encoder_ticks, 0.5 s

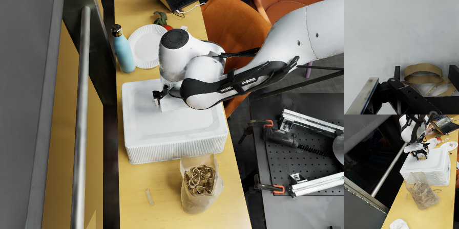R joints -4 32 -6 -97 4 130 64, 666 -108 168, 0 0 -100, 97 25 0, 72. Camera 656 355 1009, 2 -45 -89, -100 -4 0
2007,2415,1977,942,2093,3522,2781,72

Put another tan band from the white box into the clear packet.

2005,2418,1977,936,2094,3531,2780,71
